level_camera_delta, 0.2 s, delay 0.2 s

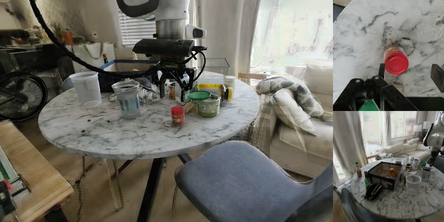R 9 194 486, -3 100 1, -89 -3 46, 70. Camera 289, -2 44 90, 100 5 0

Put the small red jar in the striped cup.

R513509501499502497499
